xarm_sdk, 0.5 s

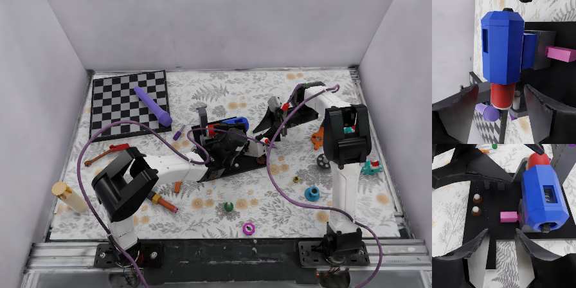R 366 -100 109, -21 95 -22, 97 23 3, 32. L 366 5 121, 83 -27 -48, -53 -17 -83, 61. Camera -181 24 963, 51 2 -86, 0 -100 -2
right.set_servo_cartesian([366.0, -100.3, 109.4, 171.9, -77.2, 110.9])
right.set_gripper_position(292)
left.set_servo_cartesian([365.7, 4.6, 121.2, -120.1, -16.8, -98.7])
left.set_gripper_position(560)

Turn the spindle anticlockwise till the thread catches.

right.set_servo_cartesian([386.8, -111.5, 107.8, 146.7, -74.0, 135.5])
right.set_gripper_position(294)
left.set_servo_cartesian([365.7, 4.7, 121.3, -120.0, -16.8, -98.7])
left.set_gripper_position(556)
